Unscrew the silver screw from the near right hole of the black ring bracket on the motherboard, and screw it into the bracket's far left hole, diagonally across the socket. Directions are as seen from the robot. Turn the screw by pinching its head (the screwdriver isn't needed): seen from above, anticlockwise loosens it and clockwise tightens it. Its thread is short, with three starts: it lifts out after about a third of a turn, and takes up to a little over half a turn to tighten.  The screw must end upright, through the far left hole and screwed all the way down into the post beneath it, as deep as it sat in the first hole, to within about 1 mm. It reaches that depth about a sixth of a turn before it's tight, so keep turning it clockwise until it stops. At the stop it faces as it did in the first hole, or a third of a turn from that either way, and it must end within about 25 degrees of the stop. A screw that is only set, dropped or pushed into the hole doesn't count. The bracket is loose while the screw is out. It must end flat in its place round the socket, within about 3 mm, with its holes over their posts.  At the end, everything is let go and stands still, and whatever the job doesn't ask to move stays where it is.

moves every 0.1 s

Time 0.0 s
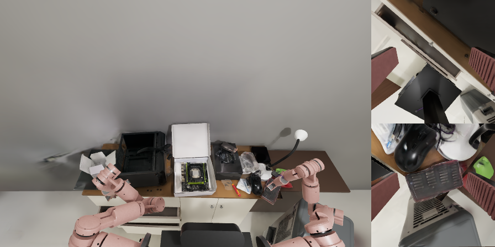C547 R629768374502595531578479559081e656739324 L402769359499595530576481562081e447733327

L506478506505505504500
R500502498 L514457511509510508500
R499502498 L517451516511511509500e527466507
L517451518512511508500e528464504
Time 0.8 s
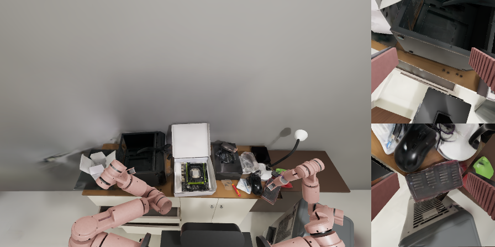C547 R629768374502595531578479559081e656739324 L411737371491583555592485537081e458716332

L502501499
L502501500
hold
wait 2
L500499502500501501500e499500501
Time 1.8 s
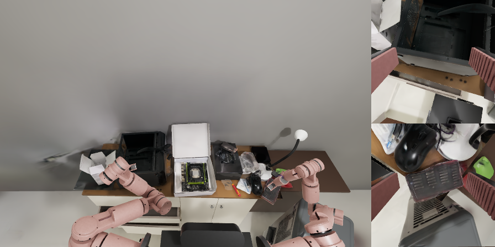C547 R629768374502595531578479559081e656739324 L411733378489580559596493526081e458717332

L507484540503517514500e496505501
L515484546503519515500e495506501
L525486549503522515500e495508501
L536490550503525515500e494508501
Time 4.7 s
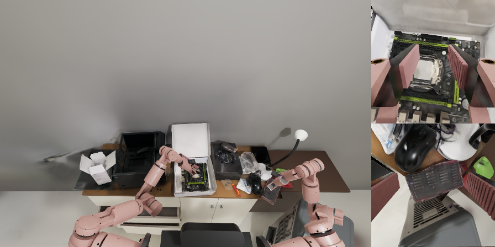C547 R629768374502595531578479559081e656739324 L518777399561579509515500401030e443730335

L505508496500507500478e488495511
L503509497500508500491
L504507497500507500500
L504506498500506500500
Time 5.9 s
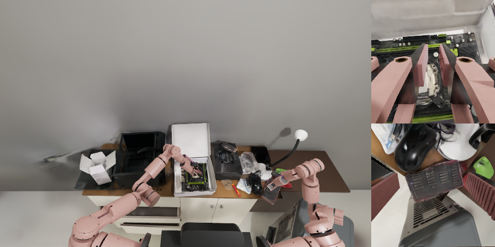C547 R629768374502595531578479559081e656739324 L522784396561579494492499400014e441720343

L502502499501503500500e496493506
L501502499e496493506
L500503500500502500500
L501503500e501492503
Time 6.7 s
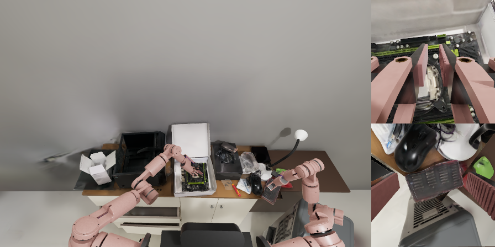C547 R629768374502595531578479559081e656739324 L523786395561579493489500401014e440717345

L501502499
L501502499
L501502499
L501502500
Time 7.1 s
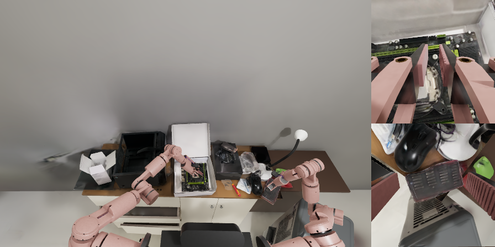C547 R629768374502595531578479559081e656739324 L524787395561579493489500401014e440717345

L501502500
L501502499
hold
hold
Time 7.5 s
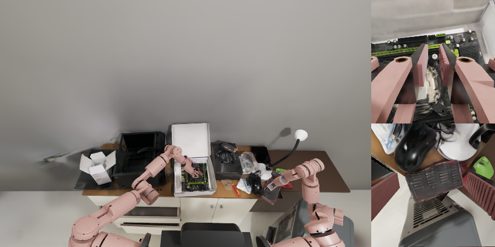C547 R629768374502595531578479559081e656739324 L524787395561579493489500401014e441717345

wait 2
L501501500
L501502500
L500502500
L501502500
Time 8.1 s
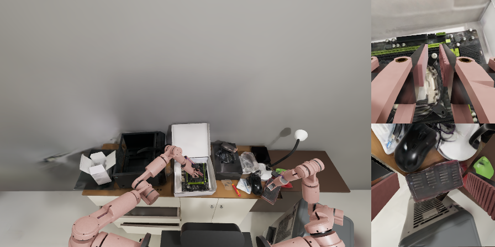C547 R629768374502595531578479559081e656739324 L524788395561579493489499401014e441717345

hold
L501501500
L501502500
L501502500
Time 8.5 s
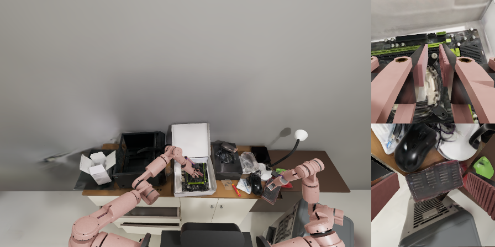C547 R629768374502595531578479559081e656739324 L524789395561579493489499401014e441716345

L501502500
L501502500
L501502500
L501502500
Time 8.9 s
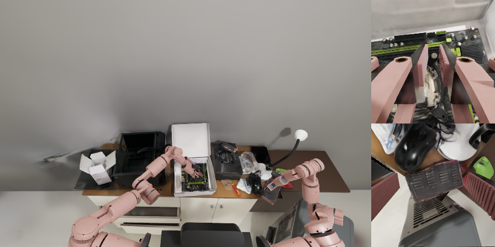C547 R629768374502595531578479559081e656739324 L525790395561579493489499401014e441716345

L501502500
L501502499
Le496500503
L501501500e496498504
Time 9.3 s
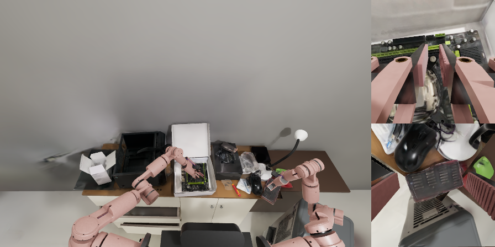C547 R629768374502595531578479559081e656739324 L526790394561579492488500401014e441715346

L500503500
L501502500
L501502500
hold
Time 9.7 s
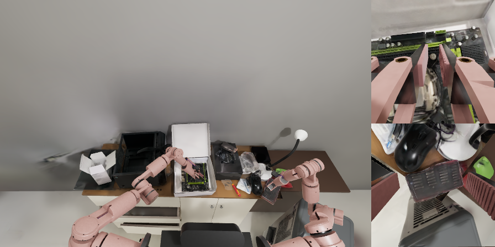C547 R629768374502595531578479559081e656739324 L525792394561579493489499401014e441715346

hold
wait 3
L500500500500500500495
L500501500500500500495
L500500500500500500494
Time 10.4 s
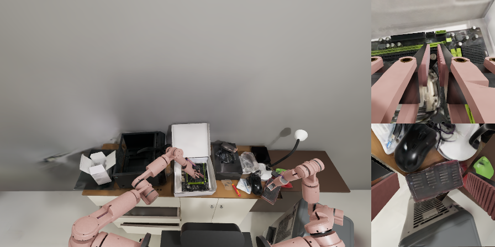C547 R629768374502595531578479559081e656739324 L525792394561579493489500401008e441715346

hold
hold
hold
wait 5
L500501500500492500500
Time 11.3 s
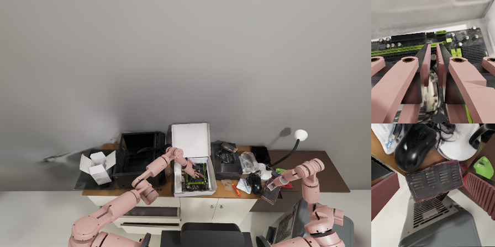C547 R629768374502595531578479559081e656739324 L526791395562579495492500400007e440718345

L499502499500483500500
L499503498500482500500
L499504497500483500500
L501501499500483499500
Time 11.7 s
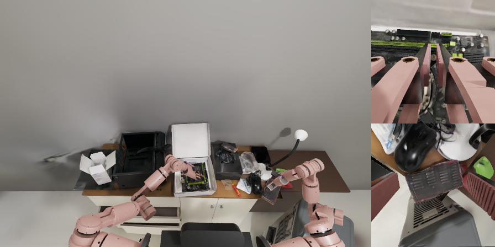C547 R629768374502595531578479559081e656739324 L525791395560579512519500402007e438737334

L501502498499482500500
L500501498500482500500
L500501499500483500500e500516483
L501502498499483500500e499512487
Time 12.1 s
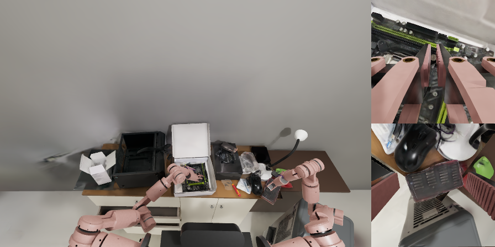C547 R629768374502595531578479559081e656739324 L525792395554579528546499411007e440744324

L500501499501483500500
L500501499501482500500
L501501498499482500500e506504490
L502501498499483500500e503501496
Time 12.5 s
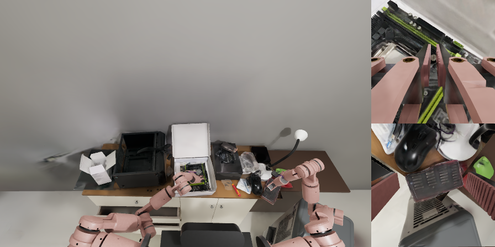C547 R629768374502595531578479559081e656739324 L525792395546579540567499426007e443747319

L500500500501483501500
L500500499501483500500
L501500498500483500500e509496498
L500500500500482500500e509492505
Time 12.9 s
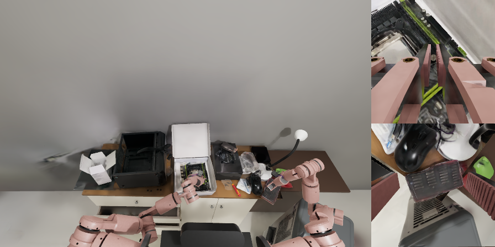C547 R629768374502595531578479559081e656739324 L525792395531579553587499450007e448745316

L500497502501483500500
L499498500500483500500
Re500500500 L501499499500491500500e505491508
Re500500500 L502499500e494495515
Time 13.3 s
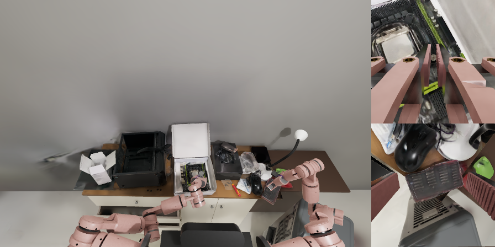C547 R629768374502595531578479559081e656739324 L525791395521579558595499467007e453741317

L499499502500492501500
Re500500500 L499499501500492501500e506490507
Re500500500 L501498499e496496510
L499498501501492500500
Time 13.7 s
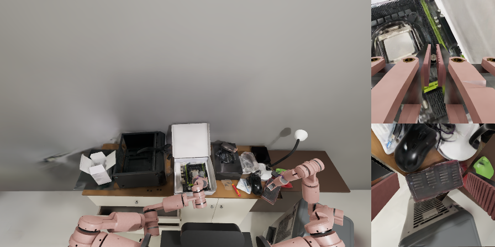C547 R629768374502595531578479559081e656739324 L525791395515579560597500477007e454738321

Re500500500 L500499501500492500500e507489505
Re500500500 Le498494510
Re500500500 Le495497509
Re500500500 Le495498508
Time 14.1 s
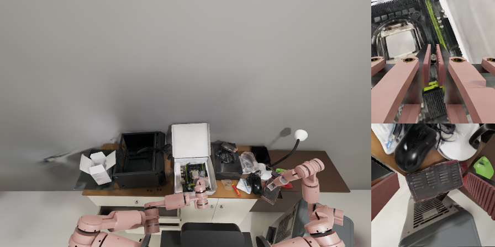C547 R629768374502595531578479559081e656739324 L525791395512579560598500481007e455735323

L499499501501492500500
Re500500500 L499499500501492500500e510488502
Re500500500 Le500492509
Re500500500 Le497495509
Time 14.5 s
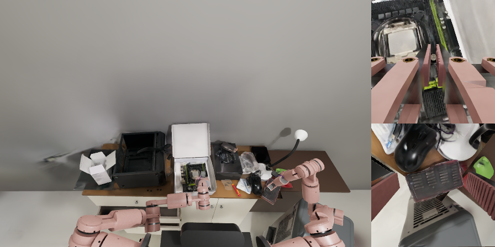C547 R629768374502595531578479559081e656739324 L525791395508579561599500488007e457731325

Re500500500 Le497495508
L499499501500492500500
Re500500500 L499499501500492500500e513484500
Re500500500 L501498500e502491506
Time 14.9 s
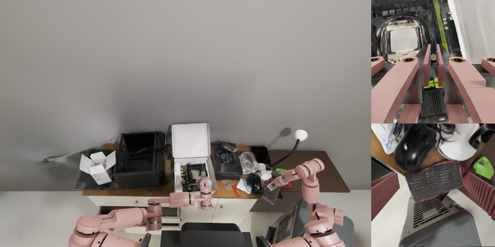C547 R629768374502595531578479559081e656739324 L525791395504579561600500494007e460727326

Re500500500 Le498494508
Re500500500 Le498493508
Re500500500 Le499493507
Re500500500 Le499493507
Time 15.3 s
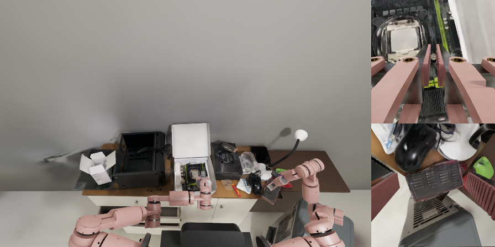C547 R629768374502595531578479559081e656739324 L524791395503579561600500495007e459725328

Re500500500 Le499492508
Re500500500 Le499491507
L499500500500491500500
L499497500500491500500
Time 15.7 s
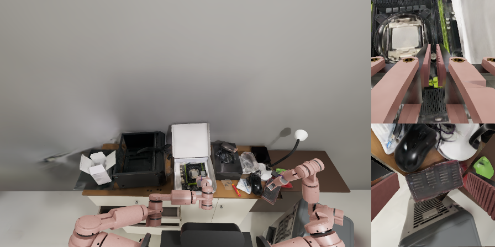C547 R629768374502595531578479559081e656739324 L524791396499579562600500502007e462722328

L501494499
L500497500
hold
hold
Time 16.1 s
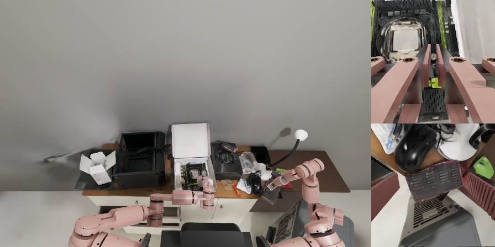C547 R629768374502595531578479559081e656739324 L525789395499579562600499502007e463720328

hold
hold
hold
hold
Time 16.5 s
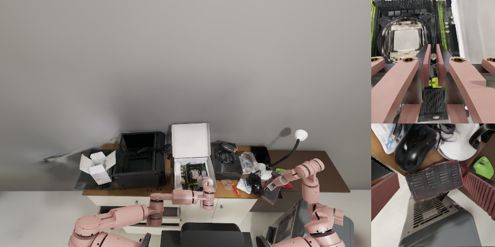C547 R629768374502595531578479559081e656739324 L525789395499579562600500502007e463720328

hold
hold
L499498501
L498496501
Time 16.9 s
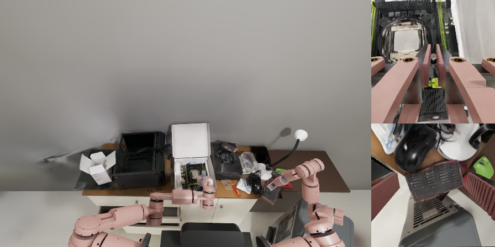C547 R629768374502595531578479559081e656739324 L525789396499579562600499502007e462720328

L494495504
L491494507500498500500e497507498
L490495508e499507496
L491497505499497500500
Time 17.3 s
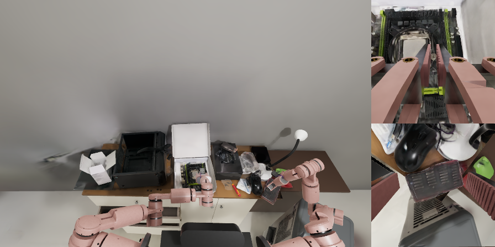C547 R629768374502595531578479559081e656739324 L521786398498579562600499505007e461722329

L489495507
L494496505
L493499506500498500500
L490499508
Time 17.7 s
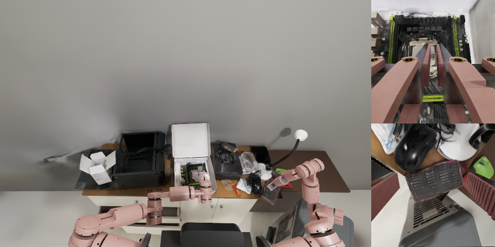C547 R629768374502595531578479559081e656739324 L518785401496579562600500507007e460722330

L489498508500498500500
L489498508500497500500e497504500
L489499508e497504500
L492500505500498500500
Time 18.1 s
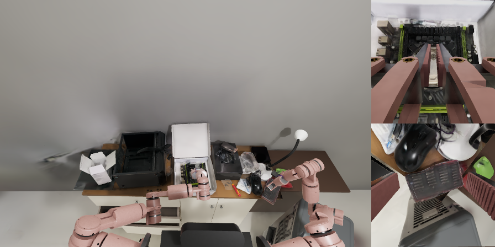C547 R629768374502595531578479559081e656739324 L513784405494578562599500511007e457723331

L491500506
L490499508500498500500
L489499509500497500500
L489499508
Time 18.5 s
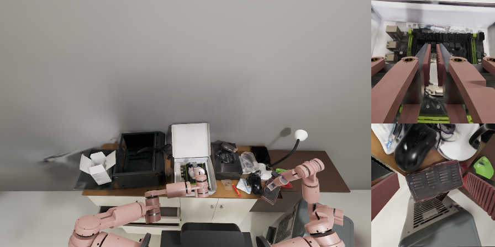C547 R629768374502595531578479559081e656739324 L509784408492578561599500514007e456723333

L489500507500498500500
L491500506
L493500506500499500500
L493501506500498500500
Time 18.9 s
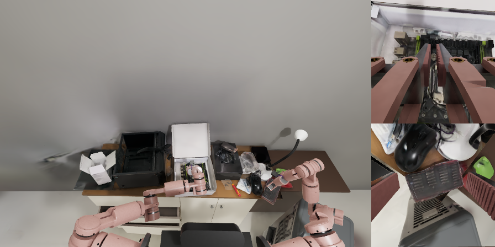C547 R629768374502595531578479559081e656739324 L504784411490578561599500517007e454723334

L493502505
L493501504500499500500
L494501504
L495501504500499500500
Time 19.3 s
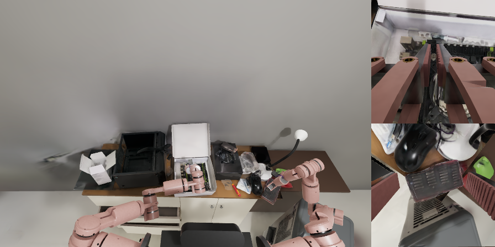C547 R629768374502595531578479559081e656739324 L502784413488578561598500519007e453723335

L495501503
L496501503500499500500
L496501503
L496501503500499500500
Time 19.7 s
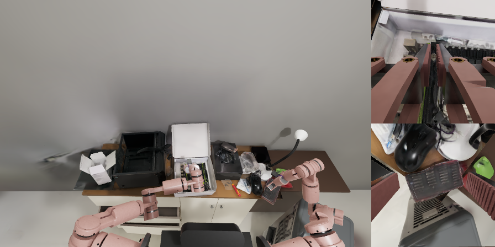C547 R629768374502595531578479559081e656739324 L500785414487578561598500520007e452723336

L497501502
L497500502
L498500501
L500501500
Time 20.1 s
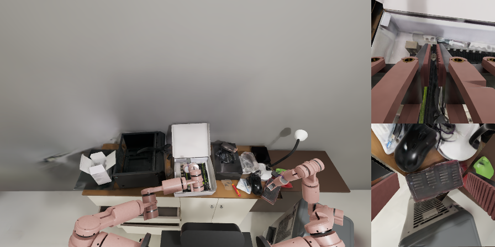C547 R629768374502595531578479559081e656739324 L499784415487578561598500520007e451723336

L502502499
L501502498
L501502498
L501502499
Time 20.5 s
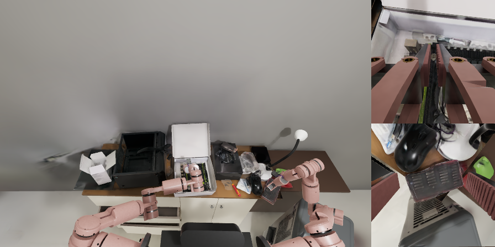C547 R629768374502595531578479559081e656739324 L499785414487578561598500520007e452724336

L501502499
L501502499
L501502499
L501502498
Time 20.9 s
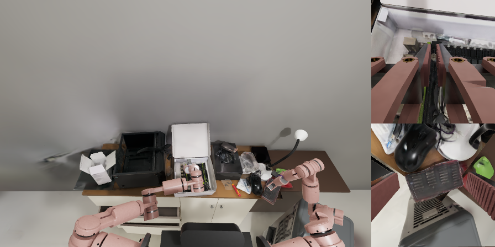C547 R629768374502595531578479559081e656739324 L499786414487578561598500520007e452724336

L501502498
L501502499
L501502499
hold
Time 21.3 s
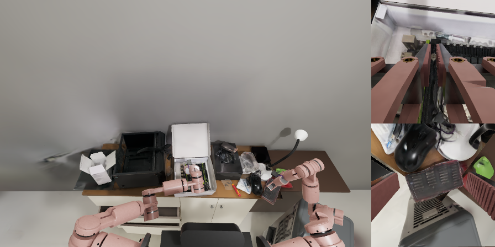C547 R629768374502595531578479559081e656739324 L500787414487578561598500520007e452724335

hold
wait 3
L501501499
L502501499
L501501499
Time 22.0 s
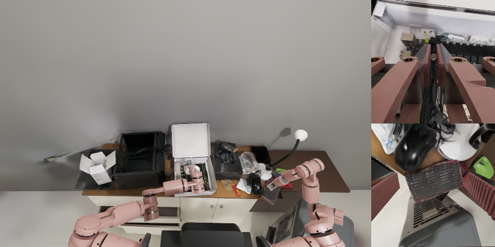C547 R629768374502595531578479559081e656739324 L500787413487579561598500520007e453724335

L501501499
L502502499
L502502499
L501501499
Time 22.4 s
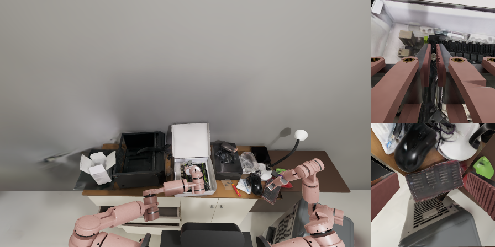C547 R629768374502595531578479559081e656739324 L501788413487579561598500521007e453724334

L501501499
L501501499
L501502499
L502502499
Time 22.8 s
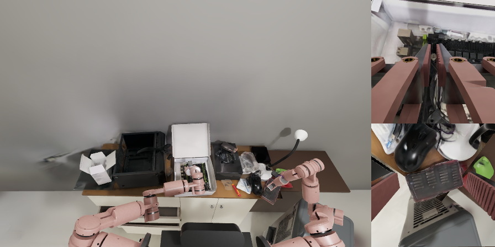C547 R629768374502595531578479559081e656739324 L501788412487578561598500520007e453724334

L502501498
L501501498
L501502499
hold
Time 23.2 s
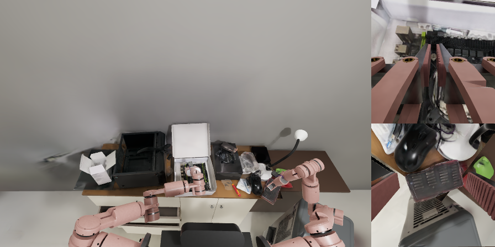C547 R629768374502595531578479559081e656739324 L502789412487579561598500520007e454724334

L501501500
L501502500
L500502500
L500502500
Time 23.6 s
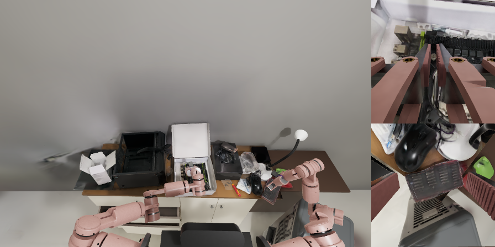C547 R629768374502595531578479559081e656739324 L502790412487578561598500520007e454724334

hold
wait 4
L500499501
L501499501
L501499501
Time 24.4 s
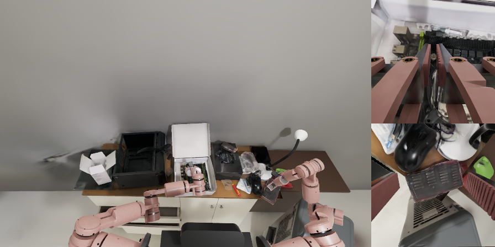C547 R629768374502595531578479559081e656739324 L502790412487578561598500520007e455723333

L500499501
L500500502
L499501502
hold
